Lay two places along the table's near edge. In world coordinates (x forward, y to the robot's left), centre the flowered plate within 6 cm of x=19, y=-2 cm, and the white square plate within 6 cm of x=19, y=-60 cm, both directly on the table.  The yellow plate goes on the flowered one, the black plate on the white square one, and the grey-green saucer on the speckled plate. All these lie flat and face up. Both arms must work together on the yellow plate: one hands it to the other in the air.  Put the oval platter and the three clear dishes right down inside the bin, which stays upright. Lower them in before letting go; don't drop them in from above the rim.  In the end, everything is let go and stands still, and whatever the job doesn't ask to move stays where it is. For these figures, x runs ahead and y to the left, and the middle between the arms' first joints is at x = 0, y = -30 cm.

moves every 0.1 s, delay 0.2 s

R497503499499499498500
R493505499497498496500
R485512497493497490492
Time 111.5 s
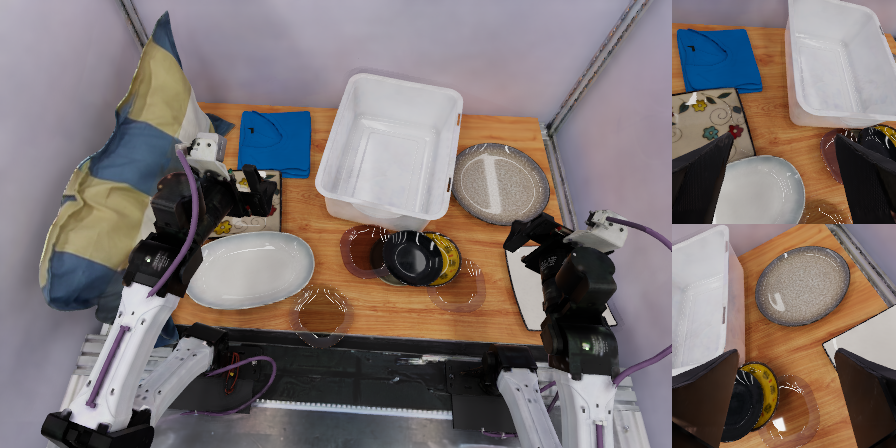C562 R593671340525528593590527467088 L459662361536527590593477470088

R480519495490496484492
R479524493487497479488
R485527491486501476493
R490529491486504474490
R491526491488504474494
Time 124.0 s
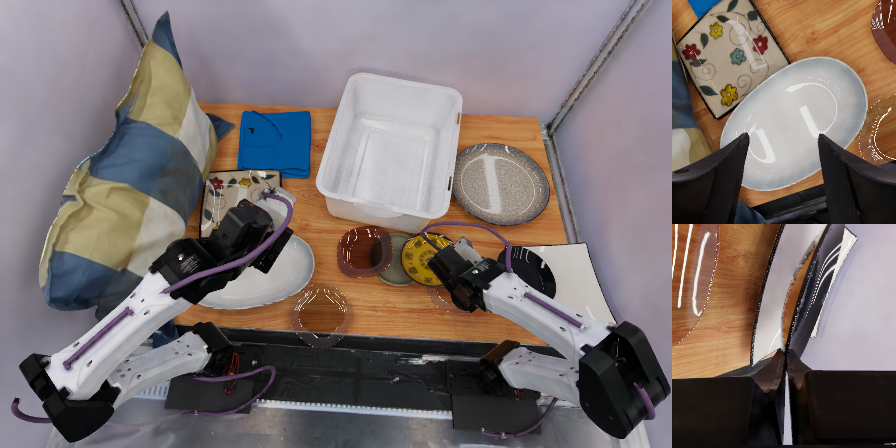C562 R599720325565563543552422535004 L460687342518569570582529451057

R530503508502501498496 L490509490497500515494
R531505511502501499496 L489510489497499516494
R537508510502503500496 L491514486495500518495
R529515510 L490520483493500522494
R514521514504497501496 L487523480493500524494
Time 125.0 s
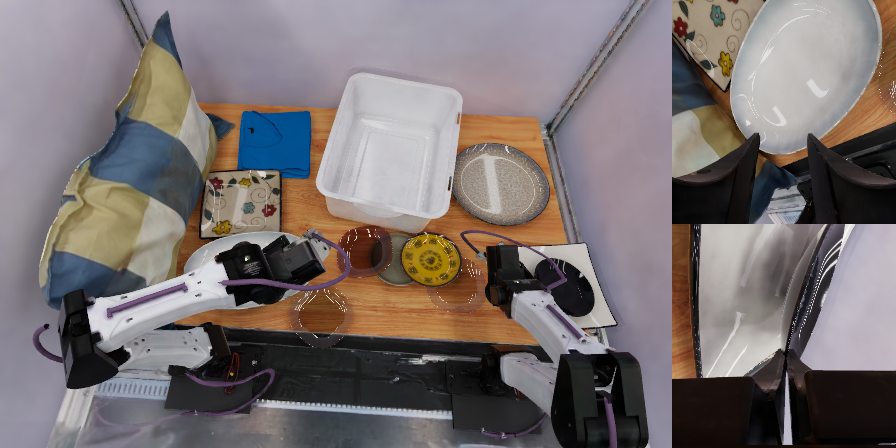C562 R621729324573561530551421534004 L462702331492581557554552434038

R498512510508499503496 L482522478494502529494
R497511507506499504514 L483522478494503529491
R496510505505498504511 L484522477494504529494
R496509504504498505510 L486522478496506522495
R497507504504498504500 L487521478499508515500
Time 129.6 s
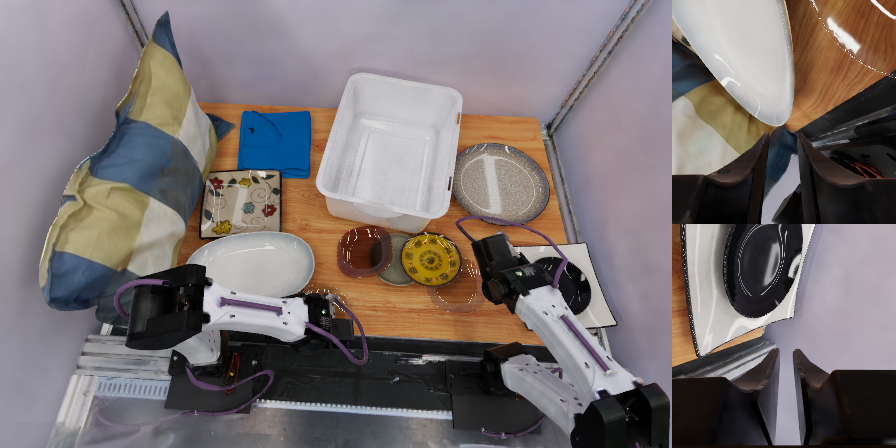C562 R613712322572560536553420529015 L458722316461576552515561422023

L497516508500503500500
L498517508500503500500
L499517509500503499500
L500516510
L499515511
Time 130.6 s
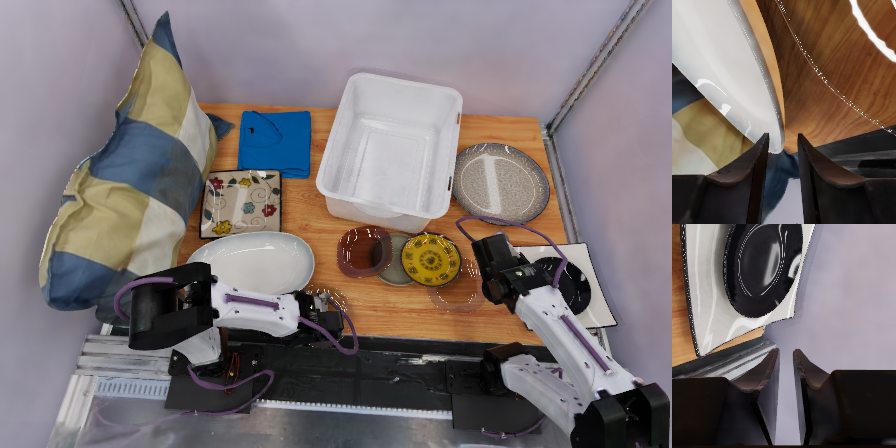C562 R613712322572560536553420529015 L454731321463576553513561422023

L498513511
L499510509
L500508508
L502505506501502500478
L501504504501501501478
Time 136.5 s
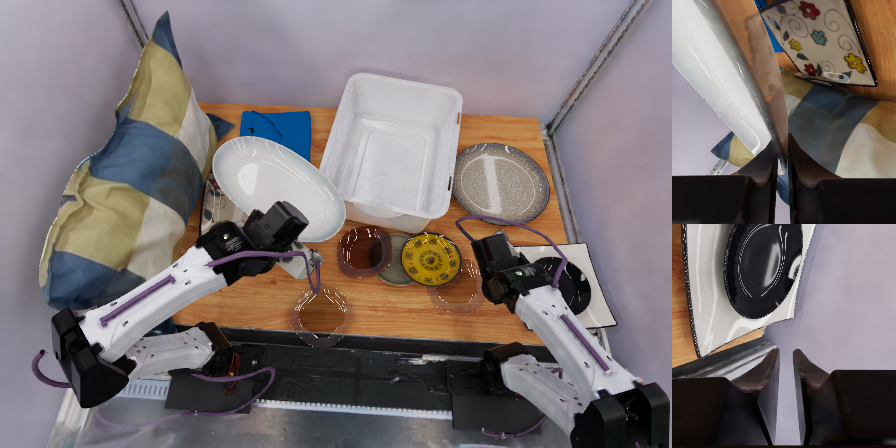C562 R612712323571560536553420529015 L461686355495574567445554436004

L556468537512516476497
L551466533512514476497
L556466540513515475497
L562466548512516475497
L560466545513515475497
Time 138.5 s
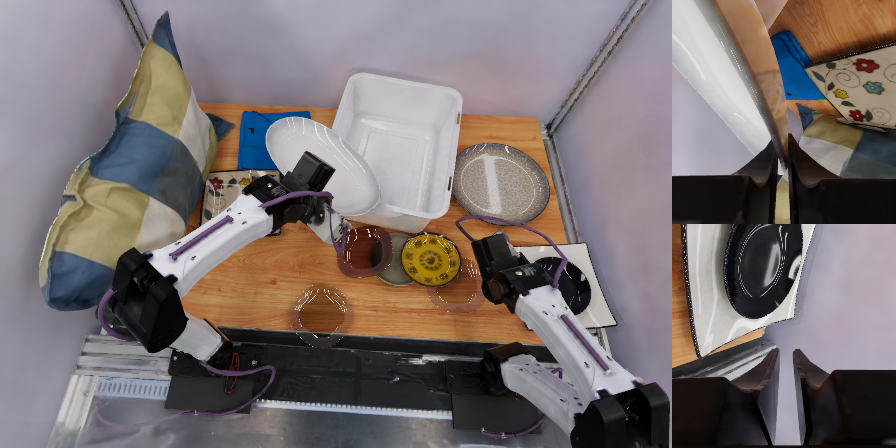C562 R612712323571560536553420529015 L481691378509580559435549442004

L555456537515515475497
L554455537515515475497
L553455536515514475497
L556456539515516475497
L553455535515516475497
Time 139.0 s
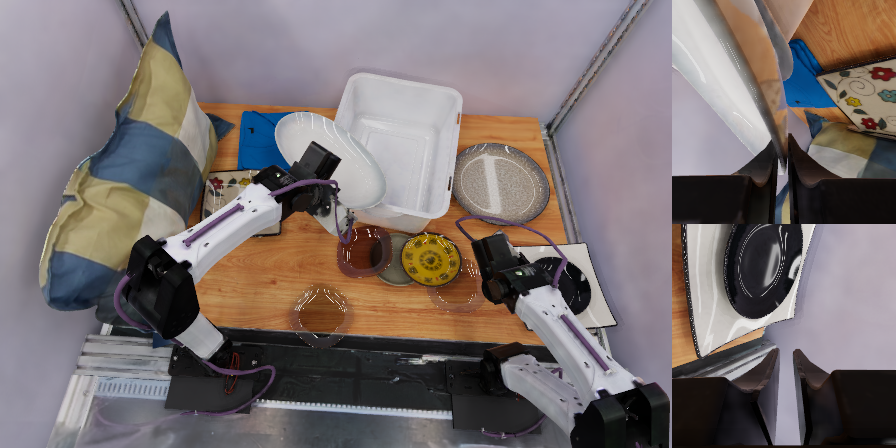C562 R612712323571560536553420529015 L485692383511581557434549443004

L551454534515515475497
L556455539515517475497
L554453535515516475497
L553453534515515475497
L548453527515514475497
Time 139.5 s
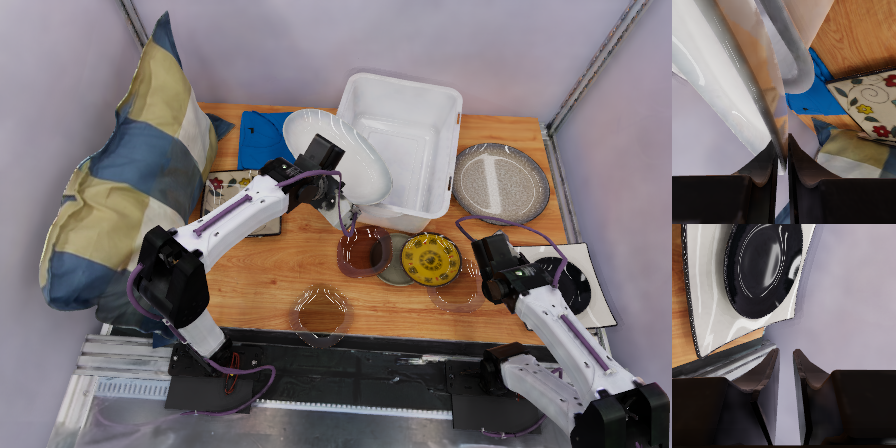C562 R612712323571560536553420529015 L489693387514582556432549445004

L555453536515516474497
L554453535515516475497
L552453534515515475497
L556454537515517475497
L553453533514517475497
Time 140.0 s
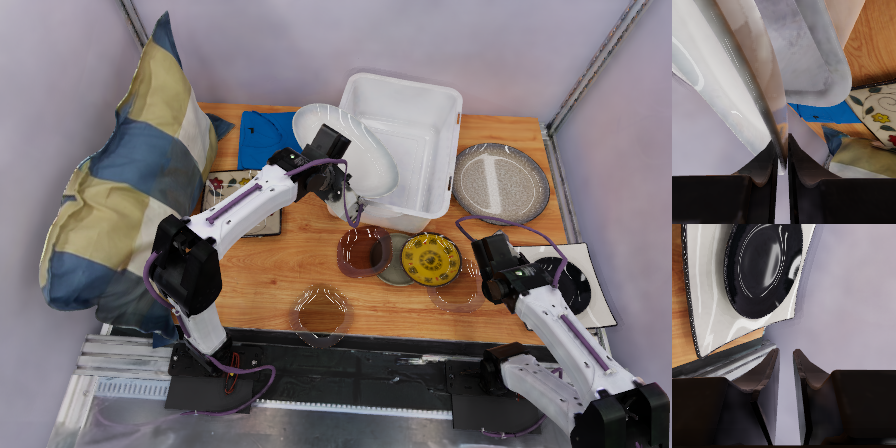C562 R612712323571560536553420529015 L493694392516582555431549447004

L552453532515516475497
L555453536514517475497
L553452532514517475497
L552452531514516475497
L547453525514515475497
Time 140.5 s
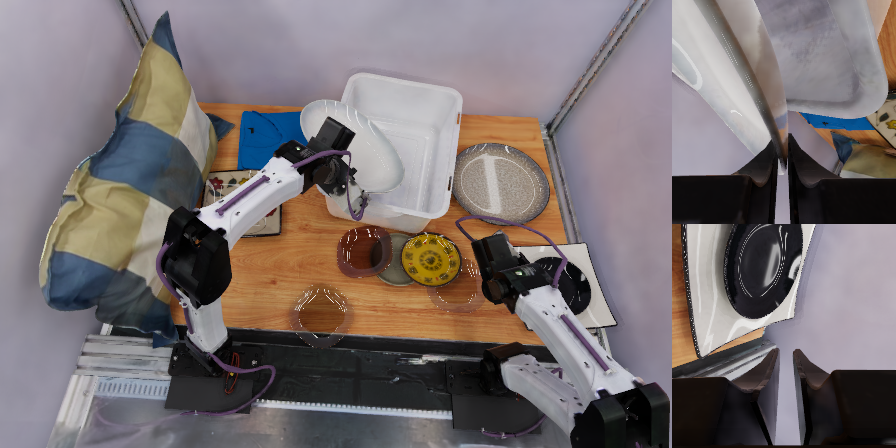C562 R612712323571560536553420529015 L496694397519582553430549449004

L554452532514517475497
L553452532514517475497
L552453530514516475497
L555453533514518475497
L552451530514517475497
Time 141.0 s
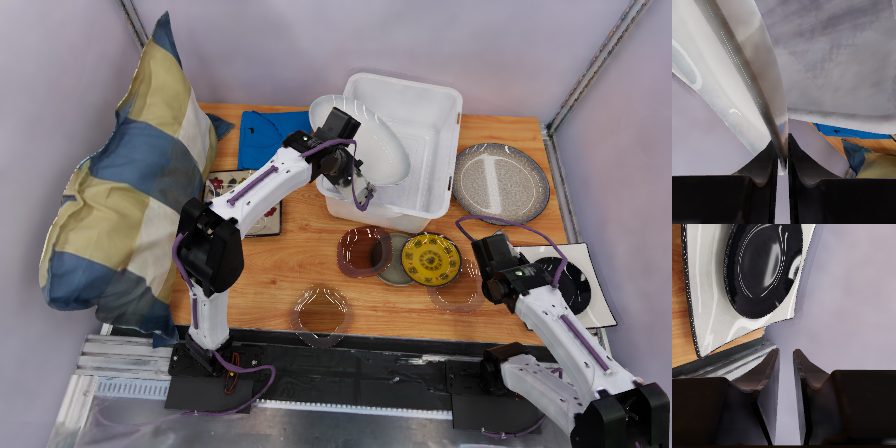C562 R612712323571560536553420529015 L500695402521583552429550450004

L551451529514517475497
L552452531514518476497
L550450527514517476497
L549450526514516475497
L549451524514516475497
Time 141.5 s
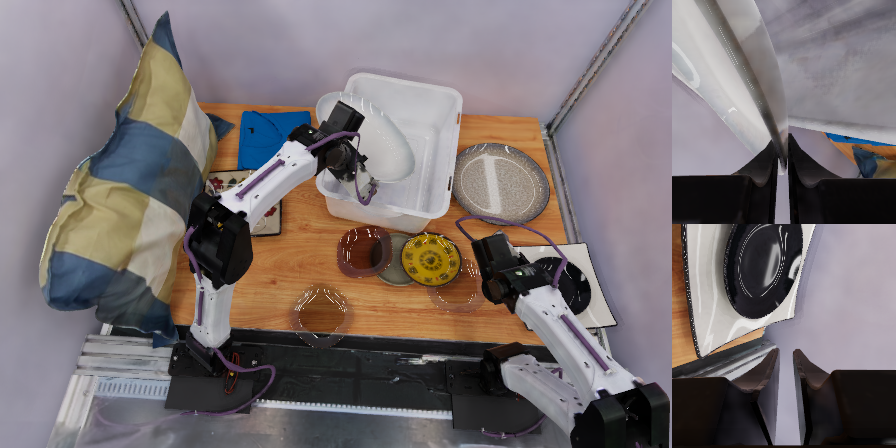C562 R612712323571560536553420529015 L504695406523583550427549453004

L551449528513517475497
L550449528514516475497
L548449525514516475497
L547449523514516475497
L546446521514516475497
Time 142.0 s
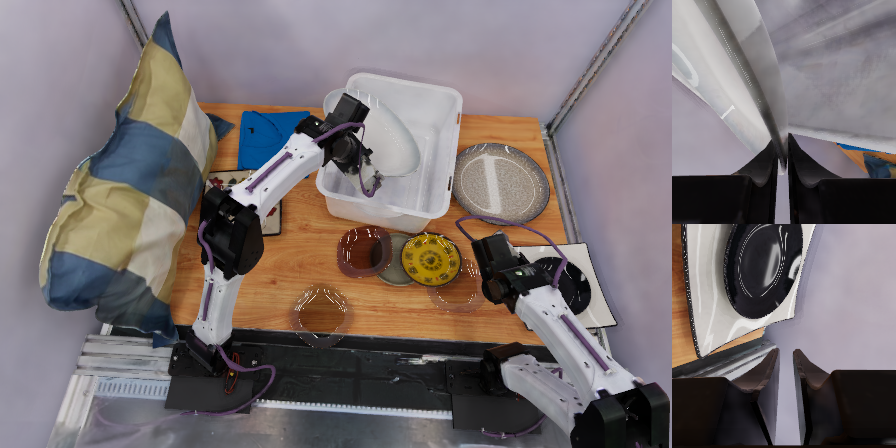C562 R612712323571560536553420529015 L507696410525584549426549454004

L546446522515515475497
L547446523515516475497
L546446521515515475497
L546445521515515475497
L546446522515516475497
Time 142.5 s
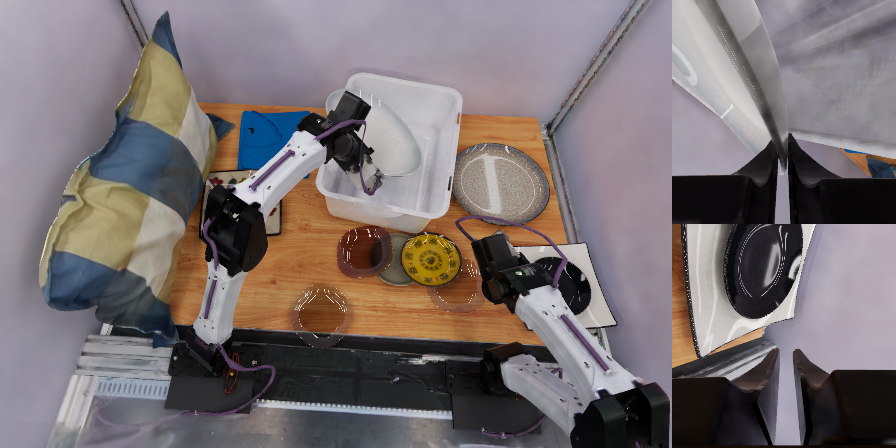C562 R612712323571560536553420529015 L508697412526584547425548454004

L546445521515516475497
L546444521515515474497
L544445518515515474497
L545445519515515475497
L545444519515515475497
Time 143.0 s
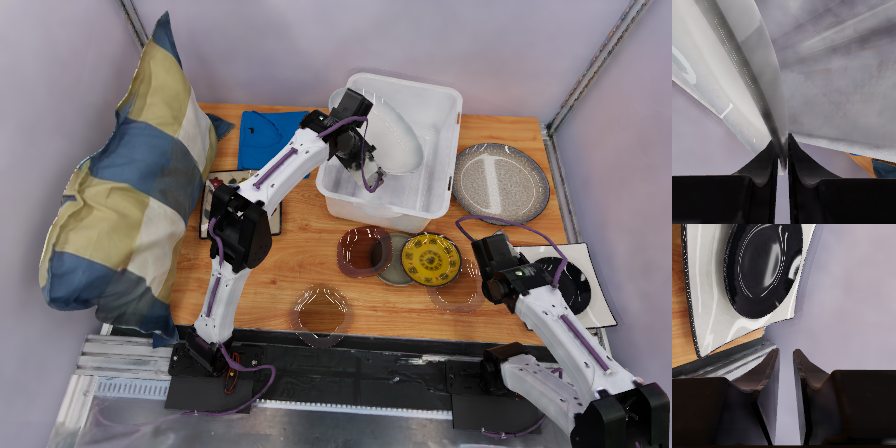C562 R612712323571560536553420529015 L510697413526584547425548455004

L544444519515515475497
L545445520515515474497
L545445519515515474497
L545445519515515474497
L544445518515515475497
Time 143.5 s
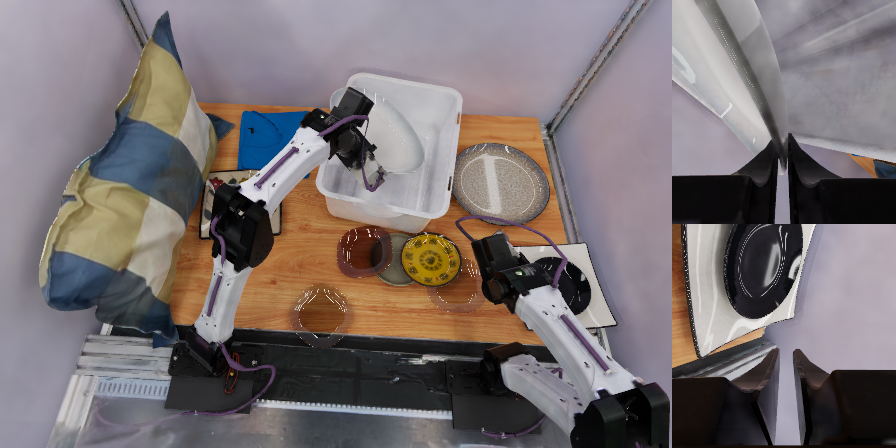C562 R612712323571560536553420529015 L510698414526585546425548455004

L543444518515515475497
L543443518515515474497
L543443518515514474497
L544446518515514475497
L544451519514514476497
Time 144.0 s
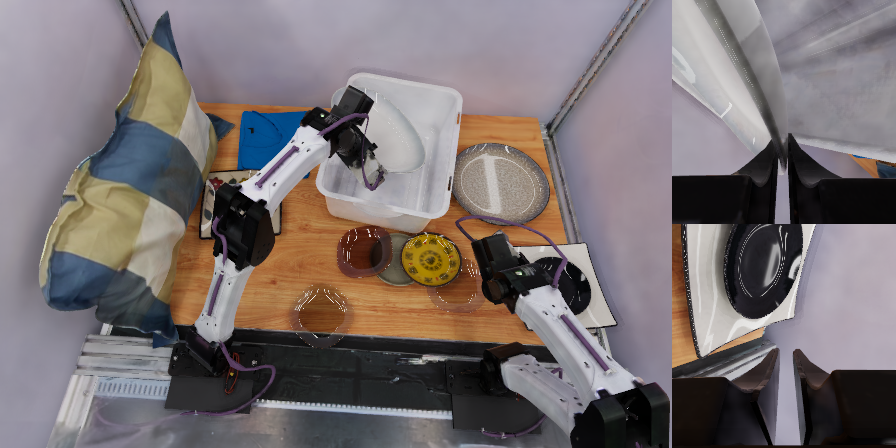C562 R612712323571560536553420529015 L511697415528584546424549456004

L545458519513513478497
L543464519511513480497
L540473516509512481497
L536480512507511483497
L533484508506511484497
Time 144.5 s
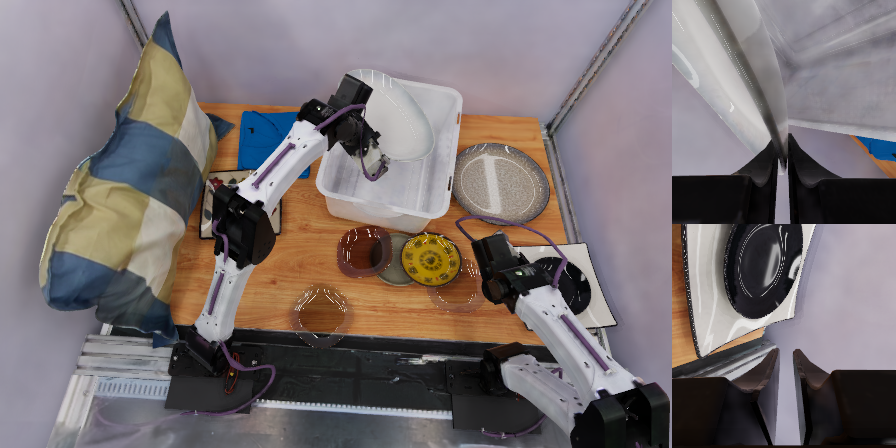C562 R612712323571560536553420529015 L515688418536579550427557463004

L532482508506510484497
L532482508506510484497
L532482508506510483497
L532482508506510484497
L530481509507509485497
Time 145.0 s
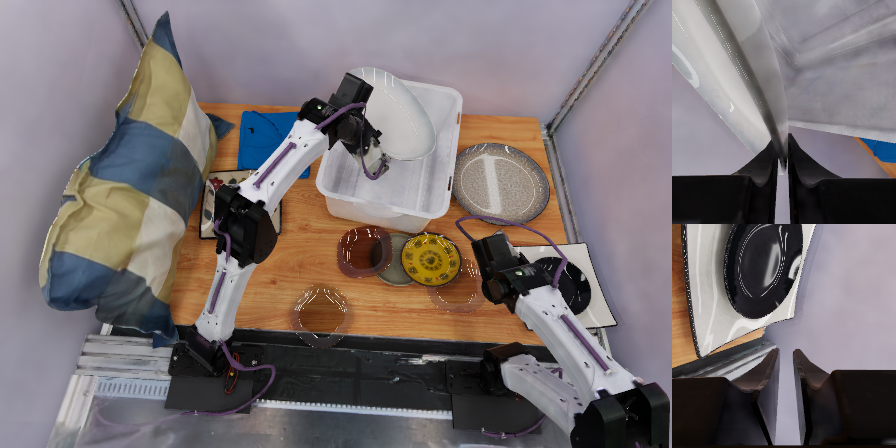C562 R612712323571560536553420529015 L515688418537579549427557464004

L528482509507508486497
L524483509507506488497
L519484508506505490497
L515487507506504492497
L511491506504502494497
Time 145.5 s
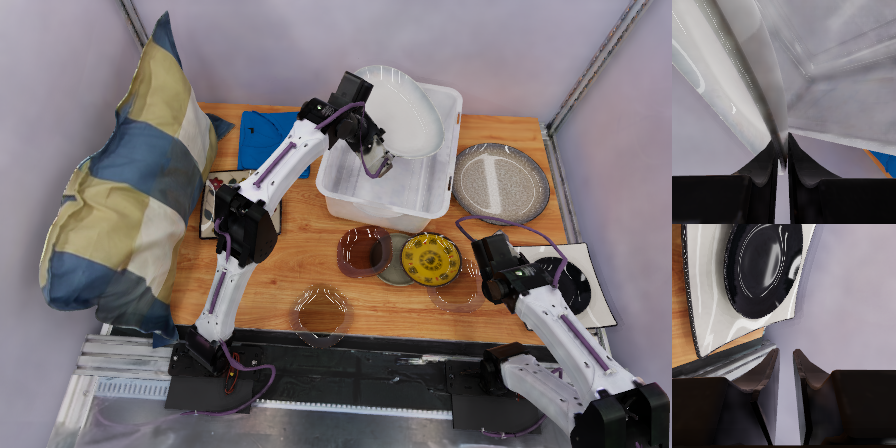C562 R612712323571560536553420529015 L520687419546575548430564468004

L507494505503501496497
L503495503
L501497502
hold
hold
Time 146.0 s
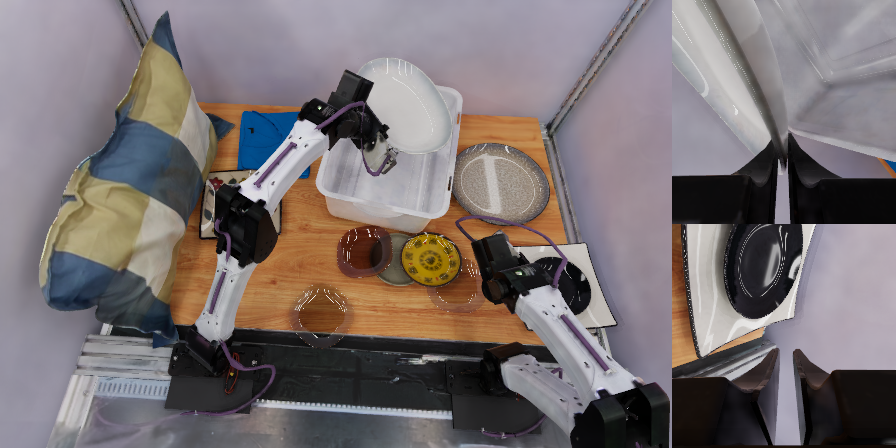C562 R612712323571560536553420529015 L523684420552570549433569472004

hold
hold
L499498500
L499498500
L499497500
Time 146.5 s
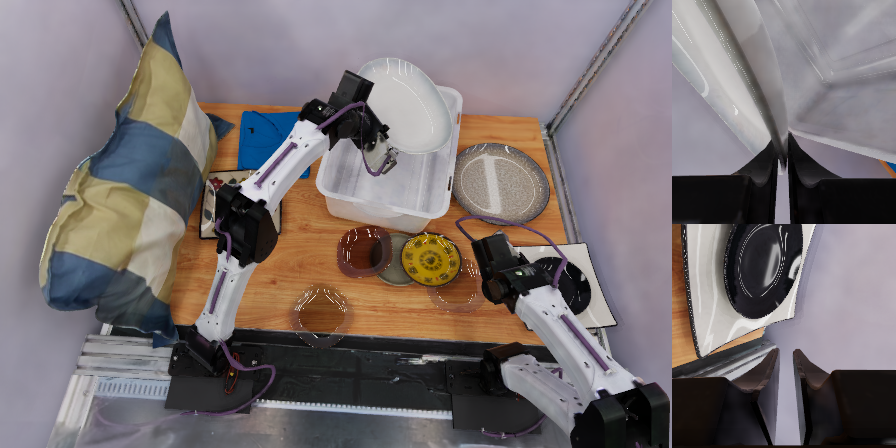C562 R612712323571560536553420529015 L523684420552570549433569472004

L499502500500500501497
L499506500499500502497
L498519500497500504497
L498532500494500506497
L497545500492500509497
L496554499490501510497
L495545498491501510497
L493543496491501511497
L492540495491501511497
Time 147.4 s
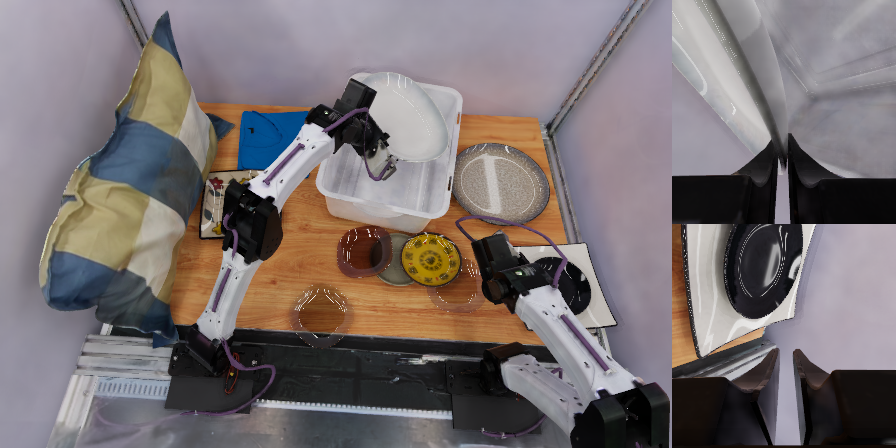C562 R612712323571560536553420529015 L524697421548575544430564468004

L493528496493501509497
L494528496493501509497
L494528495493500509497
L493528495493500509497
L493528493493500509497
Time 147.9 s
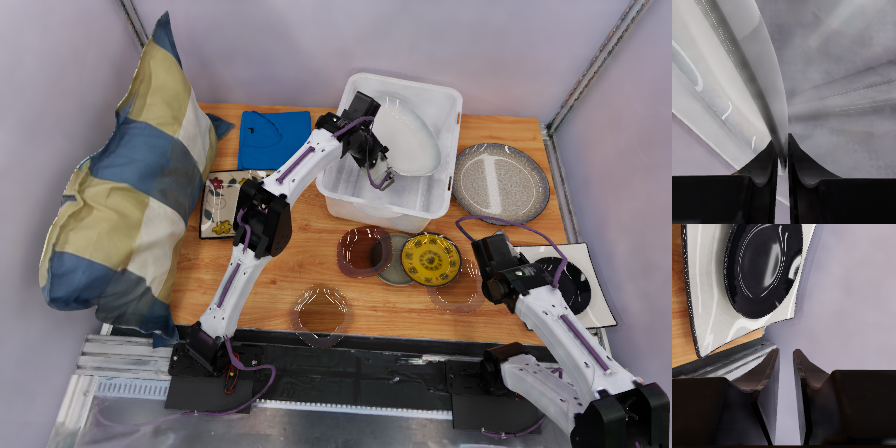C562 R612712323571560536553420529015 L524711422542583537425555463004

L493526492493500508497
L493522491493500508497
L493514491495500507497
L493510491496500506497
L492509490496500506497
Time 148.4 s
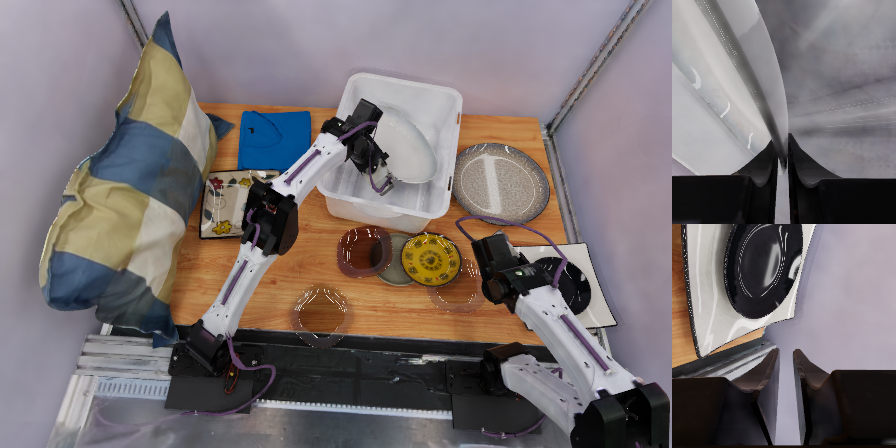C562 R612712323571560536553420529015 L524721423538586534423550461004

L492511491496500505497
L492513491495500506497
L493515491495500506497
L493517491495500506497
L493514491495500506540
L493509491496500505540
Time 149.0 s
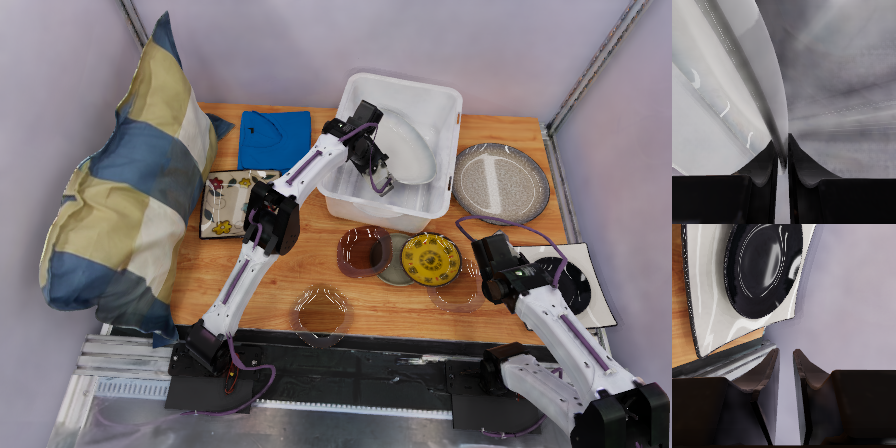C562 R612712323571560536553420529015 L524723423537587534422549460004

L492509489495500505537
L488520482491500508507
L485525478489500509500
L485525477488500510500
L484525477488500510500
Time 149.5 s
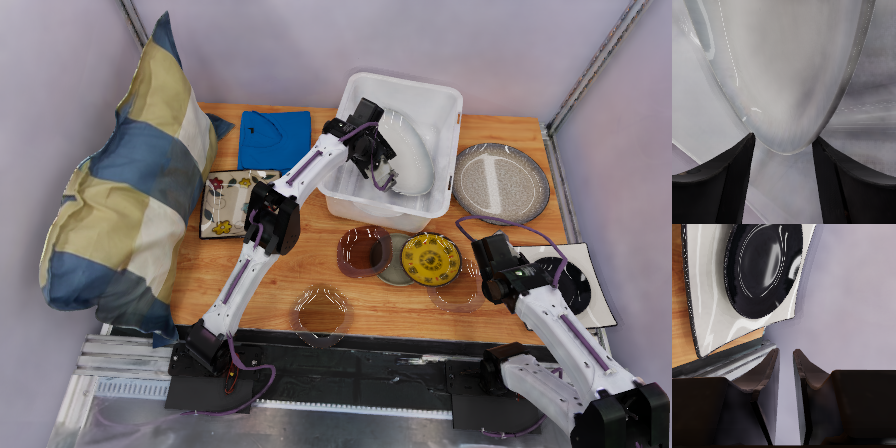C562 R612712323571560536553420529015 L526720427541582539425555463048

L485522478489500509500
L487520479489501508500
L489517481490501507500
L492510484493501505500
L492509486493500505500
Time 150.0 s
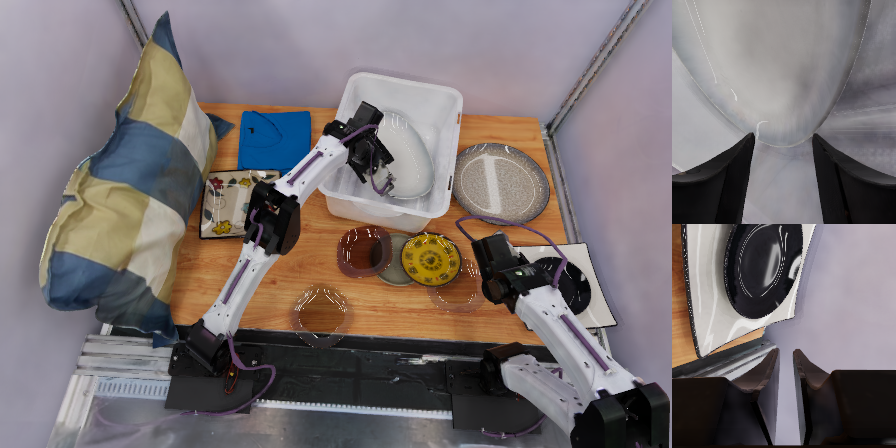C562 R612712323571560536553420529015 L524724425537586536423550461049

L493507488494500504500
L494507489495500503500
L496504493497500502500
L498502496
L499502497
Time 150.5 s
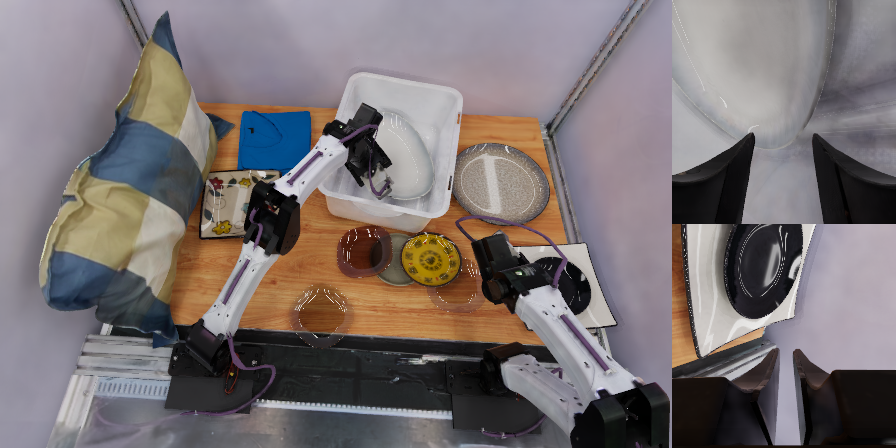C562 R612712323571560536553420529015 L522725422534588532421545459049

L500503498
L500504499
L500503500
L500503500
L500503500
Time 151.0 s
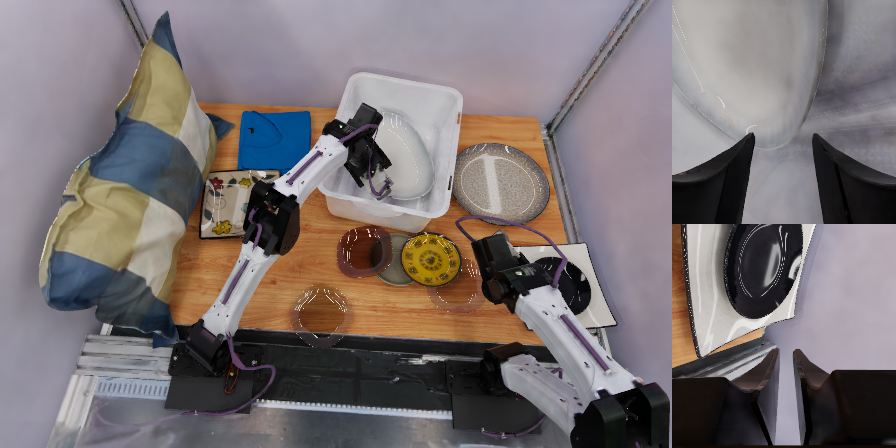C562 R612712323571560536553420529015 L522725422534589531421545459049

L500502501
L501499502
L501498502
L501498502
L501498502
L501498502
L501498502
L501498502
L501498502
hold
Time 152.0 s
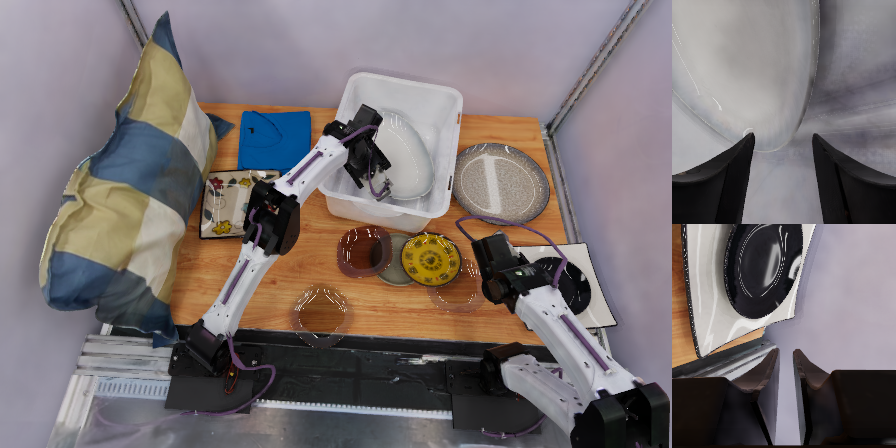C562 R612712323571560536553420529015 L522726421533589530420544458049

hold
L499495500
L498490499
L495479495
L491467492
L484452479
L478444467
L473444456
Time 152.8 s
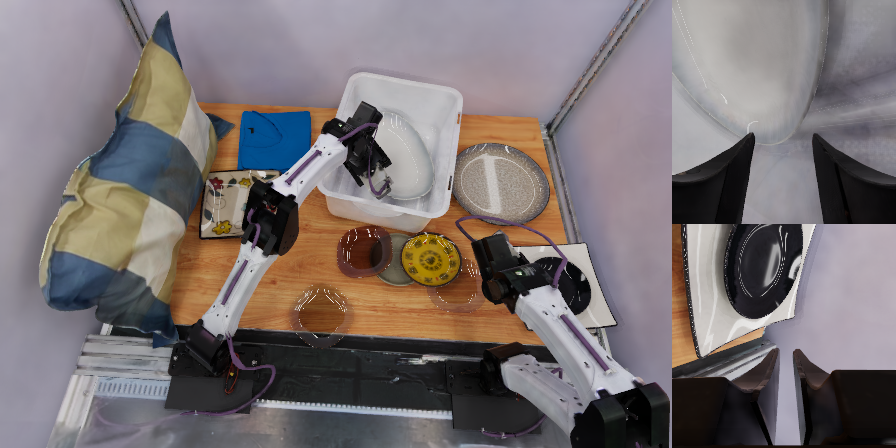C562 R612712323571560536553420529015 L522721421534588532421546459049

L473445453
L477456449497498500500
L480468444495496499500
L487484444495492496500
L494493447495489493500
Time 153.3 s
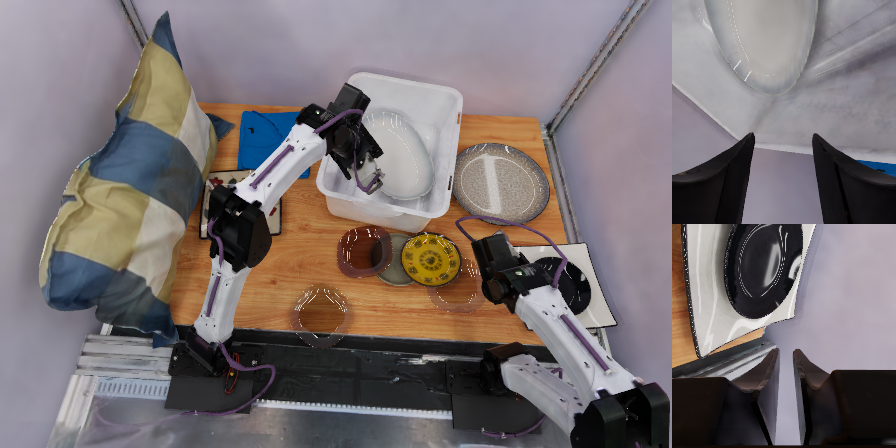C562 R612712323571560536553420529015 L513694407537586536422550462049

L498499458497488491500
L504501464499486488493
L506502466500483485493
L506503472500484486494
L509500471501483484495
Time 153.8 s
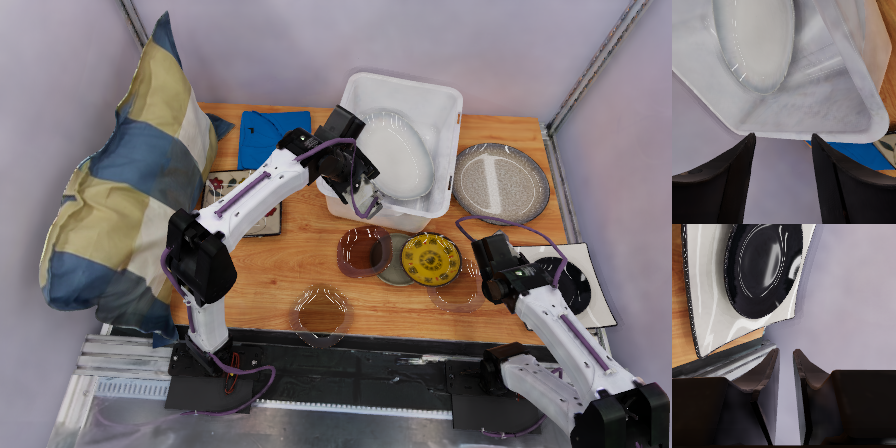C562 R612712323571560536553420529015 L510687386541583537430555454045

L509498471502482483500
L507502474501483485500
L508501472501482485500
L508499472501481483500
L506502475501482485500
